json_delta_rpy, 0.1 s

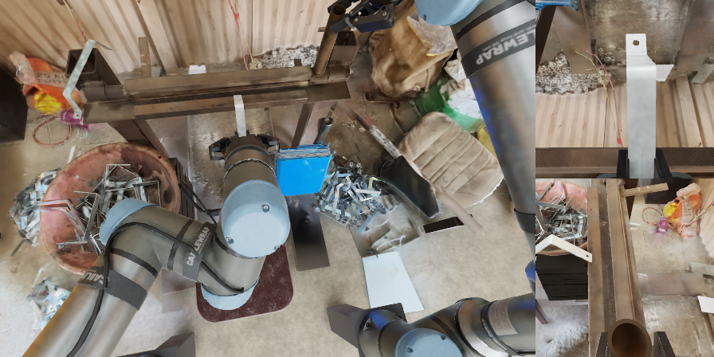R 634 -187 944, 16 64 -75, 99 -9 14, 31. L 504 4 782, 72 -1 -69, 1 100 0, 18. Camera 228 23 1286, 33 -11 -94, -16 -99 6

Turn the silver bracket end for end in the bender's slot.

{"left": {"position": {"x": 0.0, "y": 0.2, "z": -4.4}, "rotation": {"roll": -0.1, "pitch": -1.9, "yaw": 0.0}, "grip": 0.00}}
